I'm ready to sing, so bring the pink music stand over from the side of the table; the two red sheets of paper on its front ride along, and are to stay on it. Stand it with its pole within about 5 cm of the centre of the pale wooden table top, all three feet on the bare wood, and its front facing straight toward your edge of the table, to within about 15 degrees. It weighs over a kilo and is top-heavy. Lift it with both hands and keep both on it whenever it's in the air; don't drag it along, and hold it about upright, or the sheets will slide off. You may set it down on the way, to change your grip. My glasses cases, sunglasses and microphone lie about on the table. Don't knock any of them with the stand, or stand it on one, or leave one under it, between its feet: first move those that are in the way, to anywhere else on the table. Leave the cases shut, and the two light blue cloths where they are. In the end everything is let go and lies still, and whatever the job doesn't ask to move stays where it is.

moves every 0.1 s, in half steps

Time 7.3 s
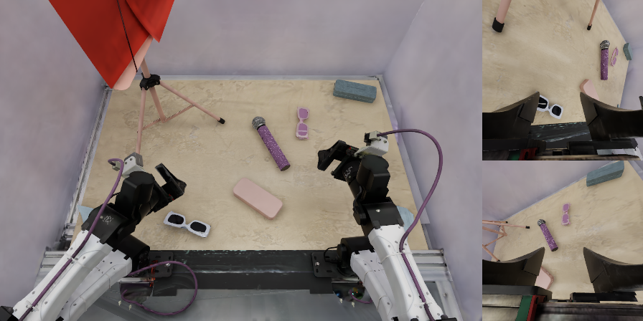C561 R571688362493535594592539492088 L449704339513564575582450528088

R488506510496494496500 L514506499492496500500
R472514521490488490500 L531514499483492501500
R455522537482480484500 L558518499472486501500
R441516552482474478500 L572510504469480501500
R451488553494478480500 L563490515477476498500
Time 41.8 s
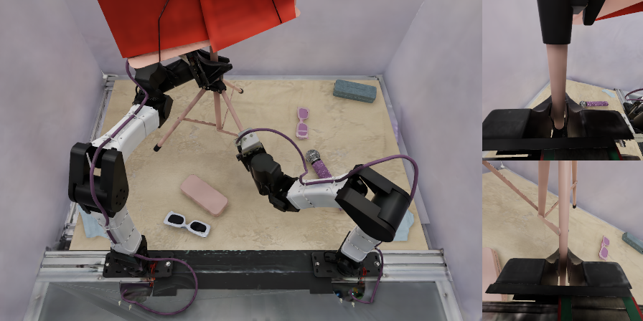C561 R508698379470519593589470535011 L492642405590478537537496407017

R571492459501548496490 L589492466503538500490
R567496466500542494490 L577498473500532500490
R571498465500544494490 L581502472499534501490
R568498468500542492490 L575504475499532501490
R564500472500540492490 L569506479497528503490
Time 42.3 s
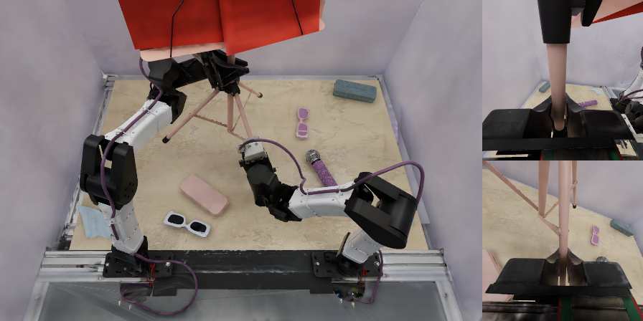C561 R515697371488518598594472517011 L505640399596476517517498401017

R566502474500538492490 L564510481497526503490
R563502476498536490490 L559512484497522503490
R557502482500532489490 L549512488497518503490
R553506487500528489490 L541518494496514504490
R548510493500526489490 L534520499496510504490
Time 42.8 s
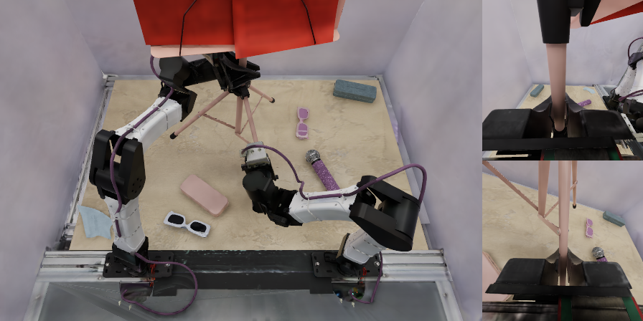C561 R518697367497518598596472508011 L511640395597475506506499400017

R545516496500522489490 L530526500496508504490
R544520497500520489490 L527530503496506504490
R543522501500520489490 L524532503496504504490
R541526503500518489490 L523534505494504503490
R540528501500518489490 L521538506494502503490
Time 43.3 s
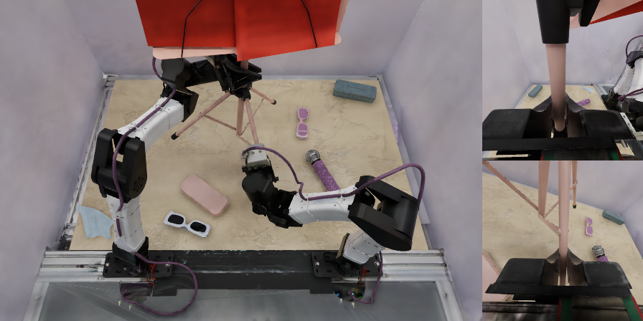C561 R518698366498518598596473507011 L512641395597475503503499400017

R540528501500518489490 L521538506494502503490
R541526503501518487490 L520538508494500503490
R540526501499518486490 L519538509493500505490
R541522503499518486490 L517536511492498503490
R543520501499518486490 L517534514492498503490
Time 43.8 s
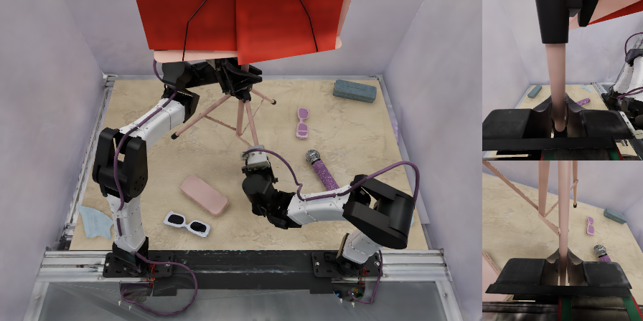C561 R518700366498518598596474507011 L512642394597475501502501400016

R543518501498518485490 L517534514489498503490
R543518501498518485490 L517534514489498503490
R543518501498518485490 L516534515489498503490
R543518501498518485490 L516532515489498503490
R540516501499518486490 L515530514489496503490
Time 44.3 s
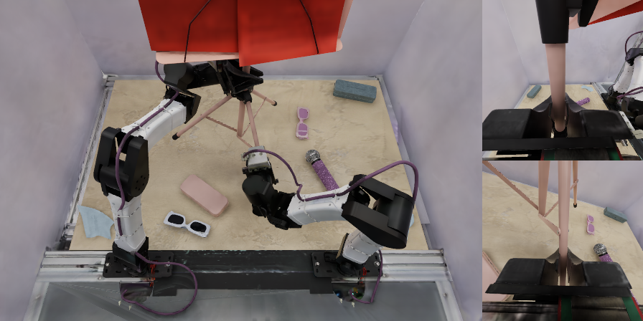C561 R519701366499518598596474506011 L513644394597476501501501400016

R537508501499516486490 L510522512492496503490
R533502503501514487490 L506514511493496502490
R526498502502510489490 L502510513493496502490
R517496502503508491490 L499508513493494502490
R511494502503506494490 L498506511494494500490
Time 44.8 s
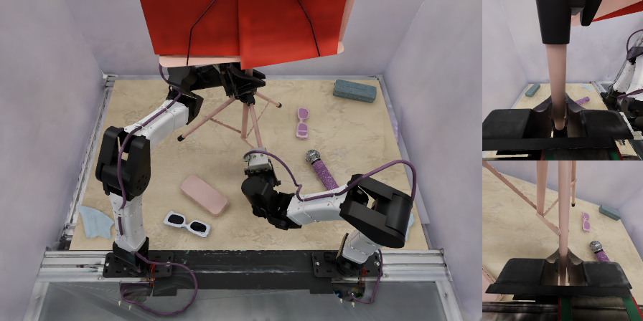C561 R522703366505519598595469502012 L515646394597477501500499400017

R509494503 L498502511494496500490
R503492503 L497500509
R497492503 L496498507
R496494502 L497498506
R493494502 L497498506
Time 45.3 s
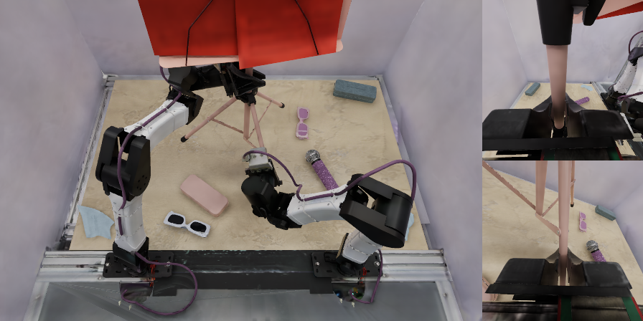C561 R523703366507518598594466500012 L515647395597477502502497400017

R493494502 L497498503
R493494502 L497498503
R493496502 L497498503
R493496502 L497498503
R493496502
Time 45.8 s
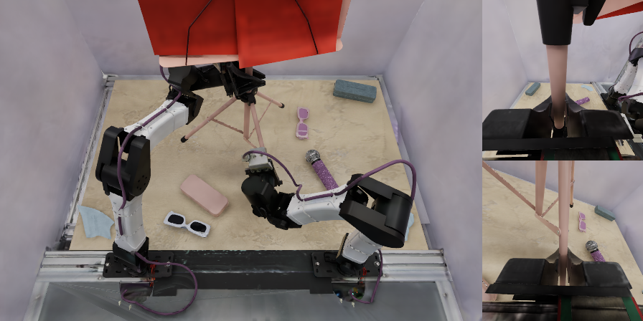C561 R523703366507518598594466499012 L515647395597477503502497400017

R493496502
R493496502
R493496502 L499496499
R494496500 L499496499
R494496500 L500496497
R496496502 L500496497
R496496502 L500494497
R496496502 L500496497
R494498500 L500496497
R494498500 L500498497
R496506499500502503490 L500504494503504497490
R497514497500504500490 L500512494503506497490
R498524496500508500490 L501522493503508497490
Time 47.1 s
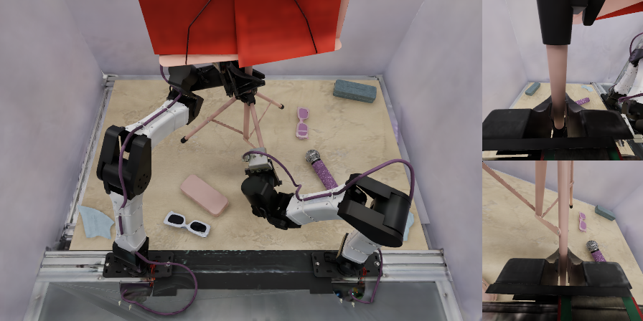C561 R523704366508518598594466499012 L515648396597476503502496400017

R500532494500510500490 L501530490503510497490
R501534493500510497490 L498534487503510497490
R500534492500510497490 L497532483506510497490
R500532492501508499490 L495530482506508497490
R501530493501506499490 L495528482506506497490
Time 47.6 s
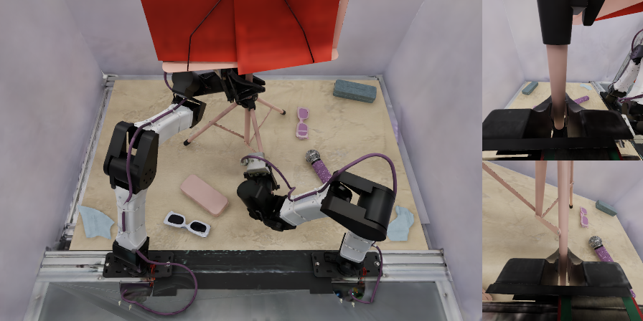C561 R523710366511519598594465496012 L515655396597475500499495400017

R500522494 L495518482506506500490
R503516494 L497516483504506501490
R505512494 L499516483504506501490
R507514493 L499518483503506503490
R507512493 L501524484500506503490
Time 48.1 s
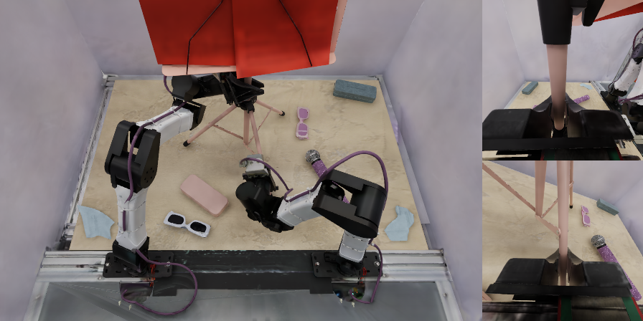C561 R522712366511518598594466495012 L515656396597474500499495400017

R508512491 L501530484497506506490
R508510491 L502530486497506506490
R510510493 L502530486497506506490
R510510493 L504532487496506507490
R510510493 L504532487496506507490
R510510493 L504532487496506507490
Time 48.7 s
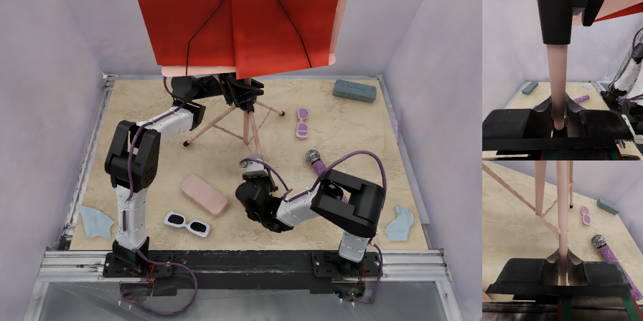C561 R522712366511518598594466495012 L514657396596474500498496400017

R510510493 L504532487496506507490
R510508493 L504532487496506507490
R510508493498502496490 L504530490495506506490
R510506495498502493490 L504528490493506507490
R510504495498502493490 L504528493493506507490
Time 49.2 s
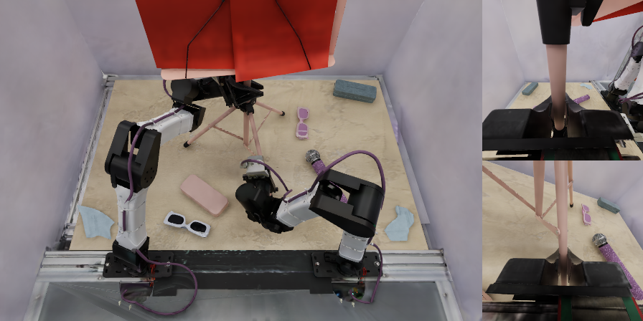C561 R522713365512518598594468495011 L514657395596473499498497400017

R508502497498502493490 L504526496492506509490
R508502497498502493490 L504526496492506509490
R508500497498502493490 L506524497492504509490
R506500497498502493490 L504524498490504507490
R506498497498502493490 L503522500490504507490
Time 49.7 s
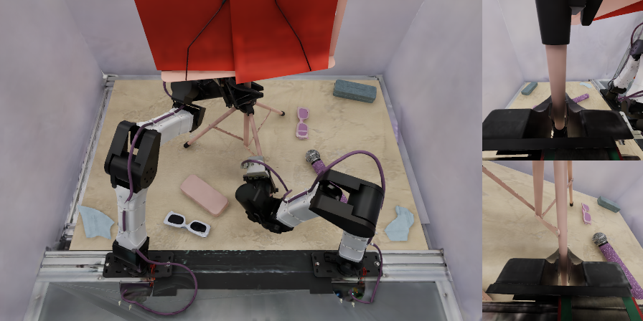C561 R522714365512518598595468494011 L514658394597474497497499400017

R504498498500502492490 L504520501490502505490
R504496498501500493490 L503520503490502505490
R503496500500500494490 L502518504492500503490
R503496500500500494490 L502516504492500503490
R503496500500500494490 L502516504492500503490
R503496500 L502516504492500503490
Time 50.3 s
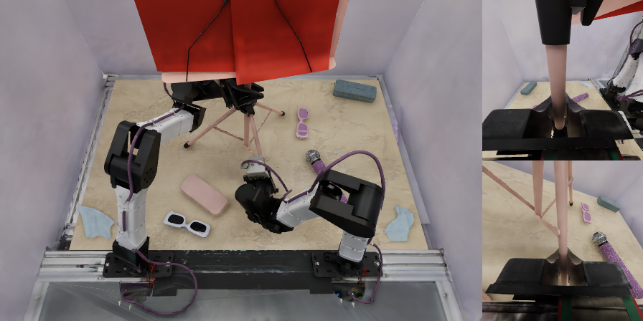C561 R523714365512519597594467494011 L515658394597475496496499400016

R503496500 L502516504492500503490
R503496500 L502516504492500503490
R503496500 L502514504493500502490
R501496501 L500514506493500502490
L500514506493500502490
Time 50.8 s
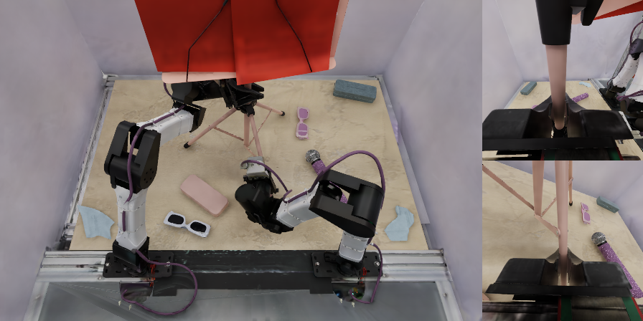C561 R523714365513519597594466494012 L515658394597475496496499400016

L500514506493500502490
L500514506493500502490
L500514506493500502490
L500514506493500502490
L500514506493500502490
R500496500501500499535 L500514506493500502531
R501496501501500499535 L500514506493500502531
R499498501500500503531 L500512506496500502528
R489510506497494509500 L496480502511498494500
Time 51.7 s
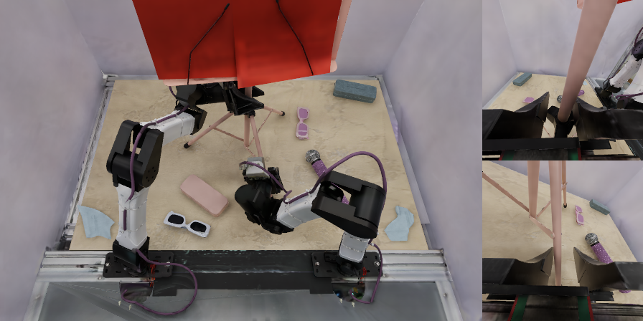C561 R525712364517515597592461490045 L515666395598480499496485401046

R486516506496492510500 L494454495521498489500
R485516505495492509500 L494452495522498491500
R485516505495492509500 L494452495522498491500
R486516503495492506500 L494456495519498491500
R490514502496494504500 L494458495519498491500
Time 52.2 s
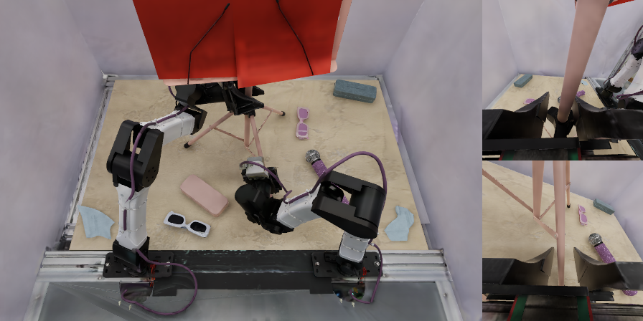C561 R523712364513517598593465493046 L515665395598479498495488401046

R494510503 L496462496515498492500
R499508501 L496470499510498495500
R501506501 L496480499506498497500
R503504500 L497486500
R503500497 L494492500
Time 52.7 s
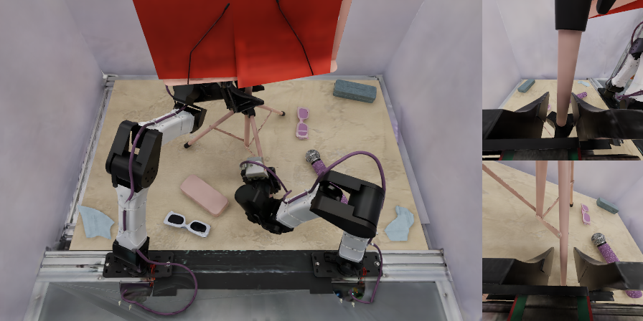C561 R522713364512518598594466495046 L515660394597476497495495400046

R501496496 L490496502
R494486480503496497500 L465498503503498500500
R487474466506492497500 L442498504504498501500
R492474471506494497500 L445502503
R493466463507494498500 L439520501497500509500
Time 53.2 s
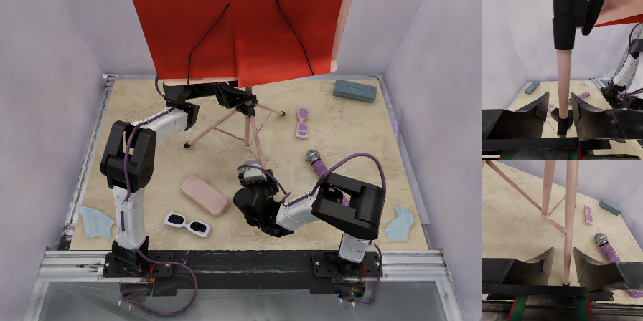C561 R519713362508518598594467499046 L508656395597474498498501400046

R503464465508498497500 L449536496493502513500
R507466463510498495500 L452546493492504517500
R510470466508498494500 L455546496489504517500
R512474470507500493500 L462542497491504516500
R512472473507500495500 L469542495489504515500
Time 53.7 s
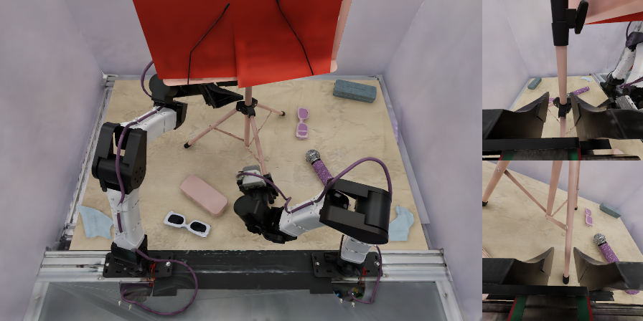C561 R518709357504515599594467502046 L500656395598479497498504400046

R509470473507500495500 L477544495488504513500
R512474473507500495500 L479546497485504513500
R513478474505500494500 L479544499486504512500
R515482475507500493500 L480544501486502512500
R515482478505502494500 L483540501486502509500
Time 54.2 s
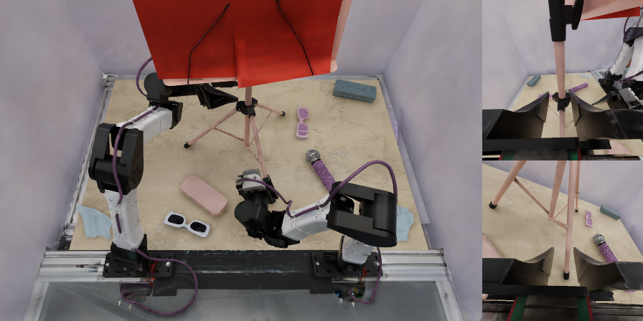C561 R517707354501513599595468503046 L497657394598483496497504400046

R515482481505502494500 L489538500485502508500
R514482485504502496500 L492536500486502506500
R514484488504504496500 L494536500486502506500
R515488490504504493500 L494536500486502506500
R515490490504504493500 L493536502486502506500
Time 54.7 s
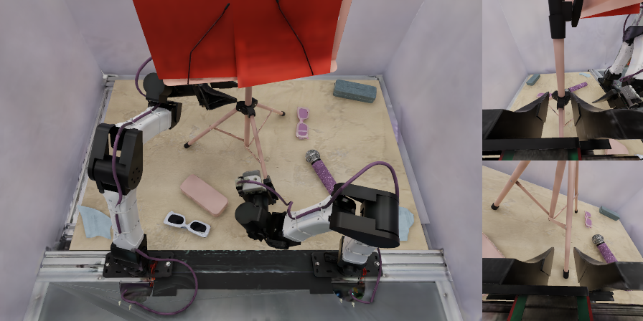C561 R517705353501512599595468503046 L496659394599484496496503400046

R514490491504502493500 L494532503487500505500
R514492491503502494500 L497524503490500505500
R512492492 L500518503492500503500
R507490495 L501510501
R506496497 L501504501
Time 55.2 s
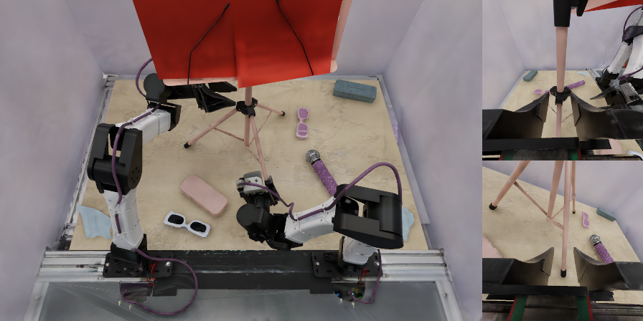C561 R518704352502511599594467502046 L496662394599486497496497400046

R504502498
R503504500
hold
hold
hold
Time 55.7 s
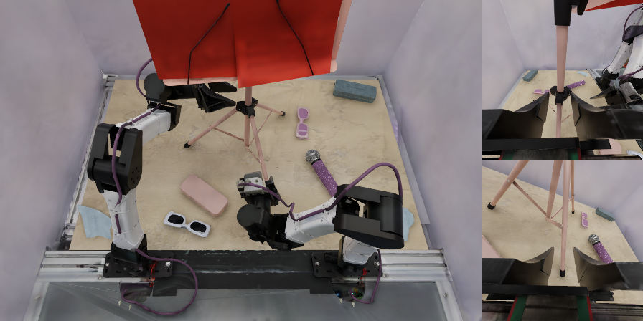C561 R519704352502511599594466501046 L496662394599486497496497400046

hold
hold
hold
hold
hold
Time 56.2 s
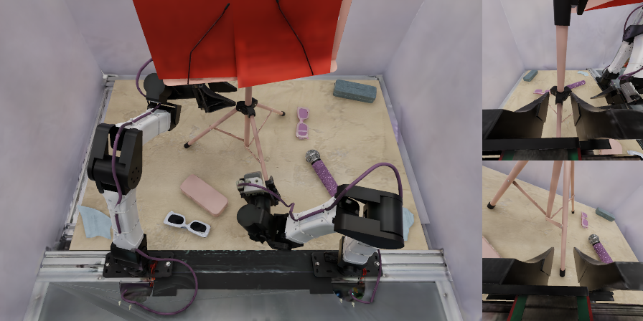C561 R519704352502511599594466501046 L496662394599486497496497400046

hold
hold
hold
hold
hold
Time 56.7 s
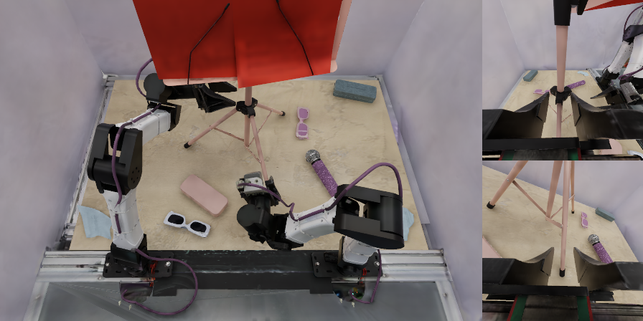C561 R519704352502511599594466501046 L496662394599486497496497400046

done
